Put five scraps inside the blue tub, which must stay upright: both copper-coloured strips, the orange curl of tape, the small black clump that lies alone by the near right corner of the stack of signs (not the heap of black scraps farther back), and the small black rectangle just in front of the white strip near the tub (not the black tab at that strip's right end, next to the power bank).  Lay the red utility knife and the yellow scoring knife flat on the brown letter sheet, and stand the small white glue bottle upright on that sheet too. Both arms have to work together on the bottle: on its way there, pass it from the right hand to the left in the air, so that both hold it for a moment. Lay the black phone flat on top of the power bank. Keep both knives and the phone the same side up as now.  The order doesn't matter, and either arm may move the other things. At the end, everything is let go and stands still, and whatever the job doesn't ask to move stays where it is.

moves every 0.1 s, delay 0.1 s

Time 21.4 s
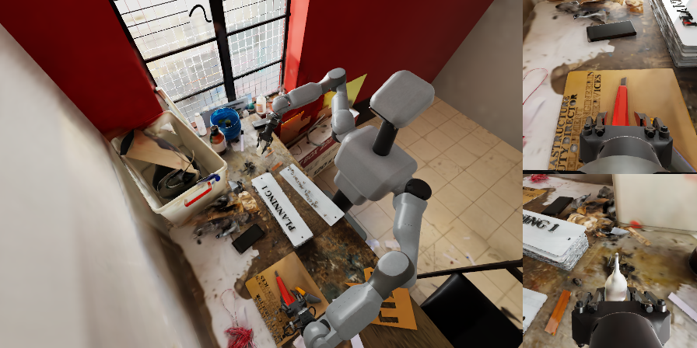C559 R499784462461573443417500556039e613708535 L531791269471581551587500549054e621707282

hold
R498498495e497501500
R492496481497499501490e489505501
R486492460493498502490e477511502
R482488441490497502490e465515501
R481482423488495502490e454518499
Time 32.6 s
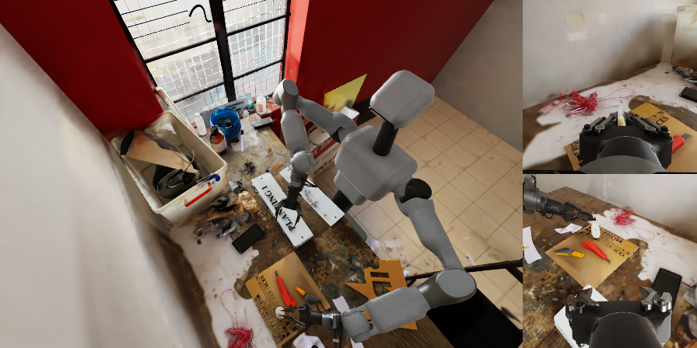C559 R530758338480572434404499528088e531681475 L521776251410542511512500599015e664708271

L500506500500500499531
L500503500500500499531
L499500500500500500525
L499499500500500500508
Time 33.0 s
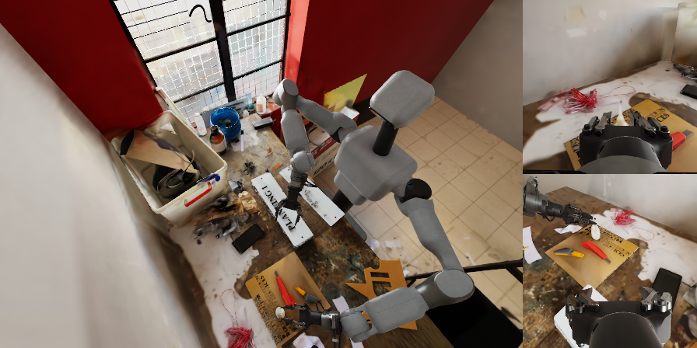C559 R530758338480572434404499528088e531681475 L521778251410542511512500599040e664708271

L504496499500500500540
L509492499500500500540
L512490498500500500534
L512490499500500500515
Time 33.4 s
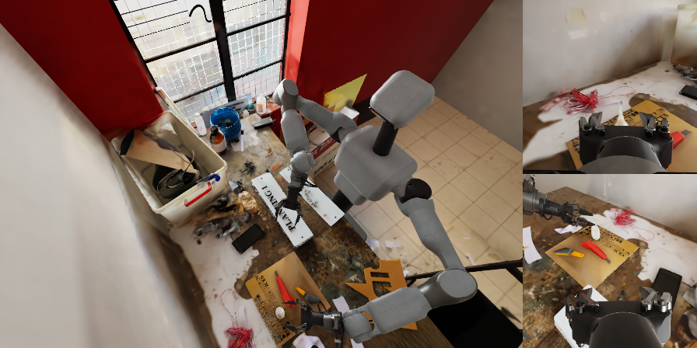C559 R530758338480572434404499528088e531681475 L524775250410542511512500599083e667708271

L511490500500500500505
L511490500
L510491500
L511491499
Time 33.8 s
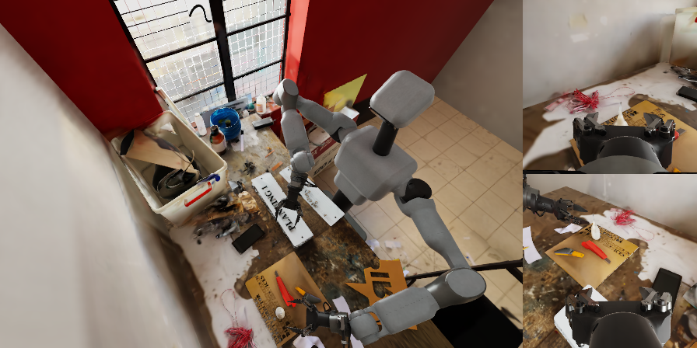C559 R530758338480572434404499528088e531681475 L528772250410542511512500599088e671707272

L511491499
L511490499
L512490500
L512490500
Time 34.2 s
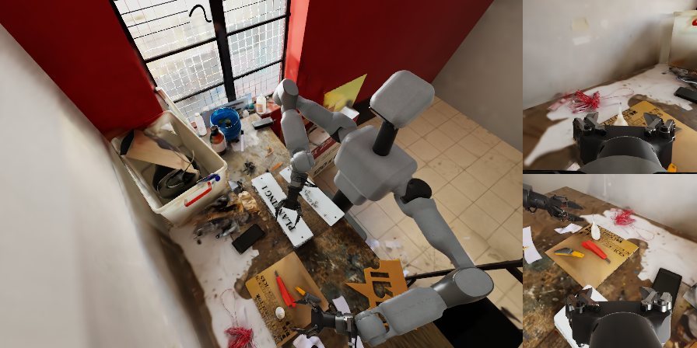C559 R530758338480572434404499528088e531681475 L532768249410542511512500599088e676706272

L512490500
L510491500
L505495500
L502499500
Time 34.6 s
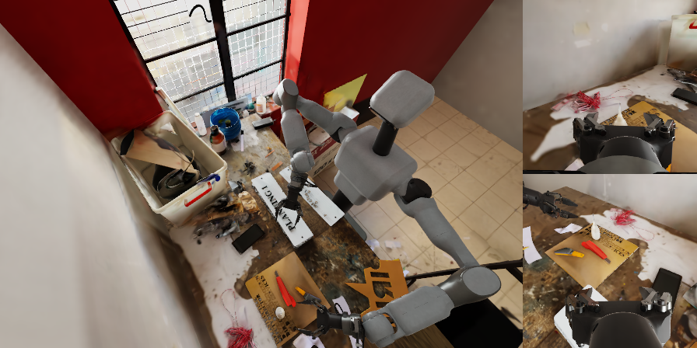C559 R530758338480572434404499528088e531681475 L536765249410542510511500599088e681706273

L501500501
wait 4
R487507496500505499500e497501492
R456527489501517497500e489506473
R424557488503530495500e481515451
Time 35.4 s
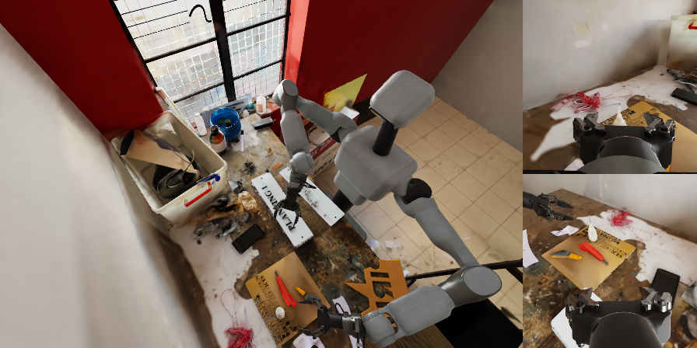C559 R525759336476572435406501535088e530682472 L537765249410542511512500599088e682706273

R414580496506536495500e479524438
R428585509509534497500e483528440
R459563511508522498500e490523457
R487531505504508499500e496512480
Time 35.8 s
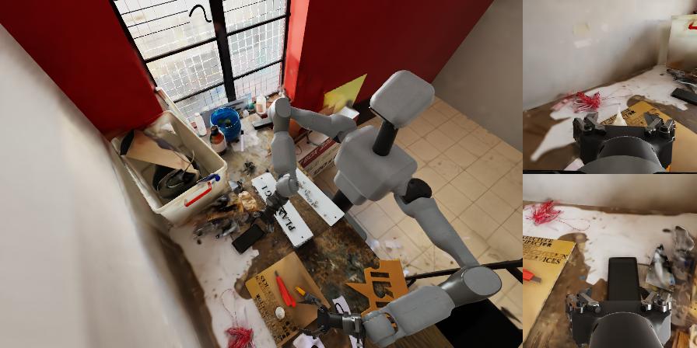C559 R494785337453577457433501574088e524689453 L537765249410542511512500599088e682706273

R498508500
hold
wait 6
R497505499
R493509497
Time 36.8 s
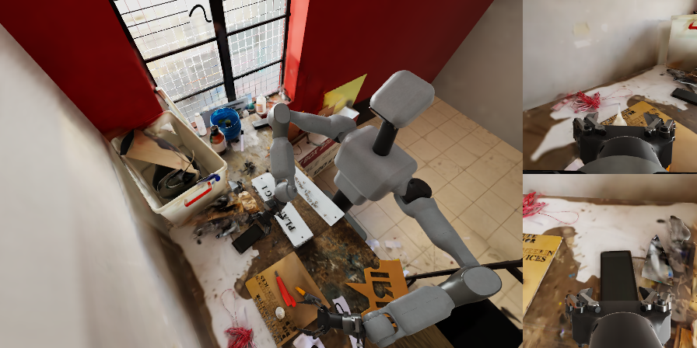C559 R492790337452578460436500577088e523692449 L537765249410542511512500599088e682706273

R492513497500499499500
R492513497
R492513498501499500500
R493513497
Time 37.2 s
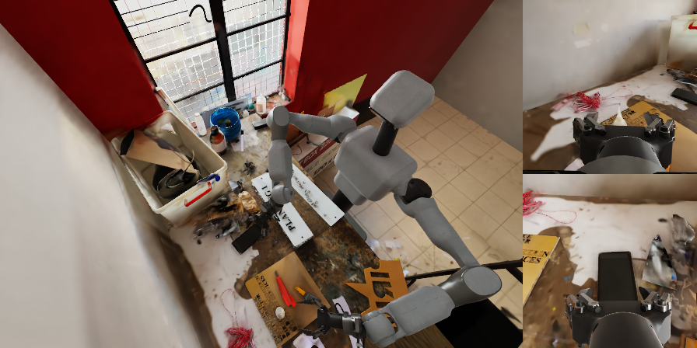C559 R488794336452578460435500576088e522694447 L537765249410542511512500599088e682706273

R493514497501498500500
R494513497
R495511497
R498507498500500499472
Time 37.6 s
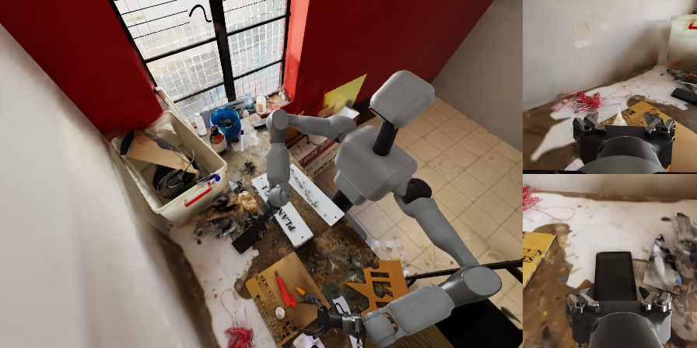C559 R485799334453578459434499575088e521696445 L537765249410542511512500599088e682706273

R500503499500500499472
R501501500500500500480
R501501501500500500486
R501501501500500500486
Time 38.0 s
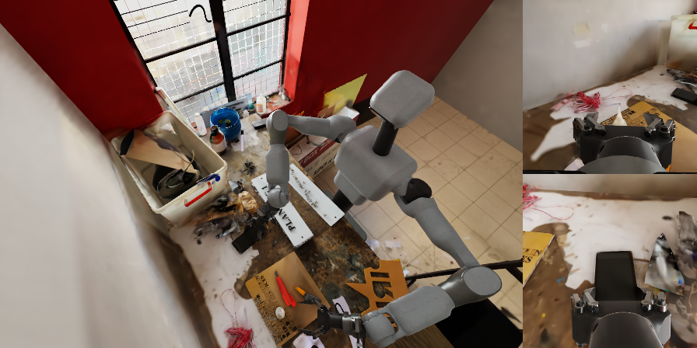C559 R485800334453578459434500575075e521697445 L537765249410542511512500599088e682706273

R501501500500500500486
R501497500
R501493501
R501488500
R498482499
R497479498
R498478498
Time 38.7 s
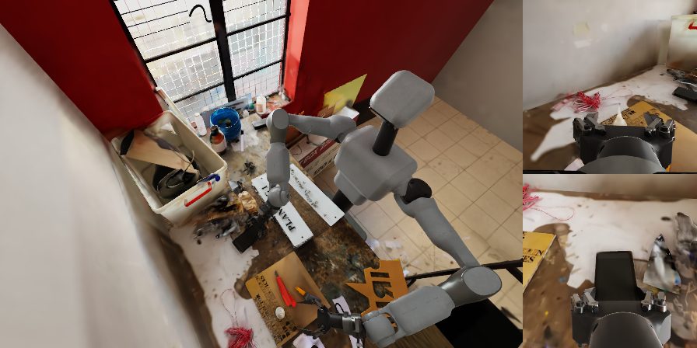C559 R485797334453579460434499575075e522695446 L537765249410542511512500599088e682706273

R498479498
R498479497
R498479498
R498485498
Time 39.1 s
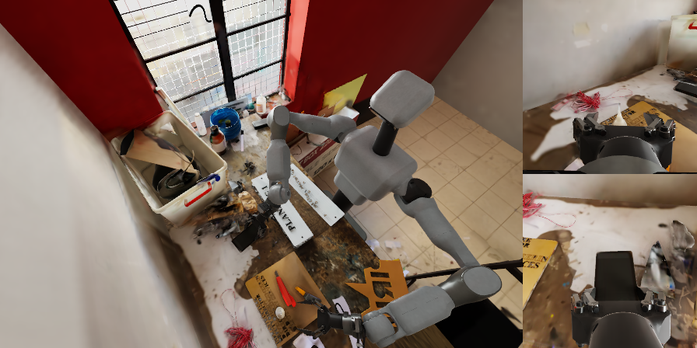C559 R485791335453579460434499575075e522692447 L537765249410542511512500599088e682706273

R498491498
R498495498
R498495498
R498495498
R498495498
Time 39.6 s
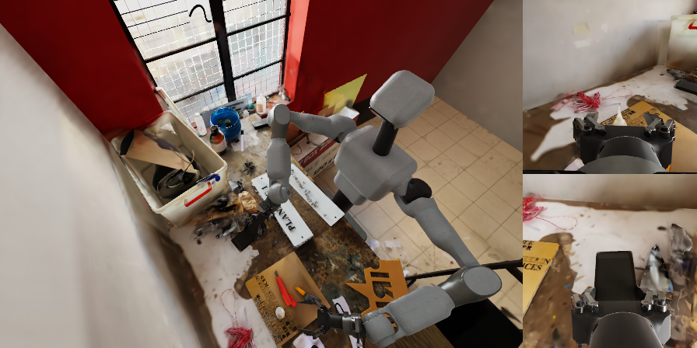C559 R485789334453579460434500575075e523691448 L537765249410542511512500599088e682706273

R499496499
R499498499
hold
hold
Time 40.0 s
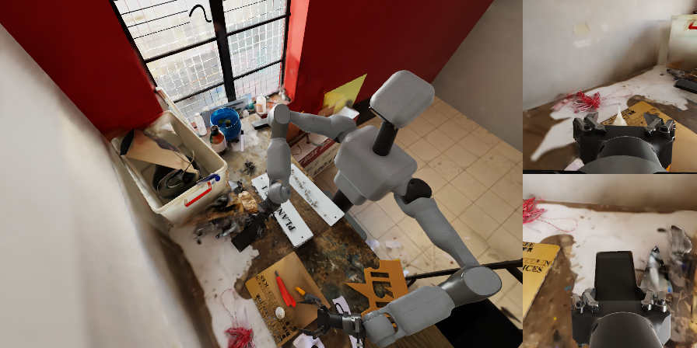C559 R485788334453578459434500575075e523692448 L537765249410542511512500599088e682706273

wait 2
R502501500500499499490e499502503
R505502500497498497490e498508511
R509504500493497495490e496517523
R512505504491496493490e496526535
R513503508489495492490e498533545
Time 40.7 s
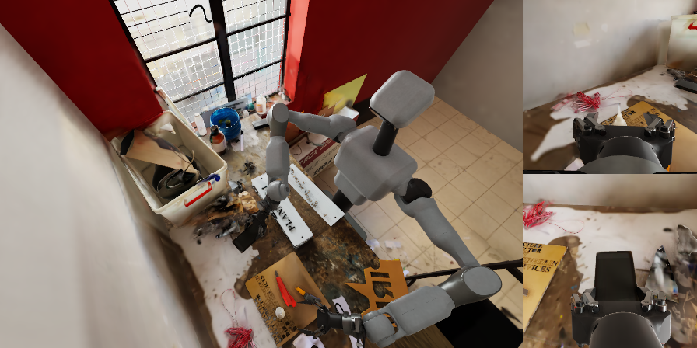C559 R487788333458577452431507572075e522696454 L537765249410542511512500599088e682706273

R510498514486496492490e503537555
R506493522484497493490e510539564
R502487533484497495490e519538570
R497482544485498498490e529534574
